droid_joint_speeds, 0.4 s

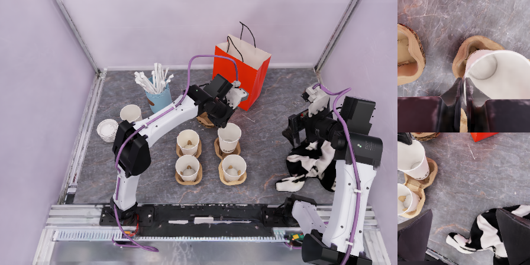R joints -15 53 76 -66 -35 -29, 218 -274 303, 72 40 -56, 50 -87 1, 85. L joints -46 116 108 -50 10 5, 317 -64 155, 23 -50 -84, -83 -55 11, 5. Camera -172 4 953, 49 3 -87, 1 -100 -3

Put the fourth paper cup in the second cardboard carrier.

[0.00, 0.00, 0.00, 0.00, 0.00, 0.00, 0.00, 0.00, 0.00, -0.20, 0.19, 0.00, 0.00, 0.97]
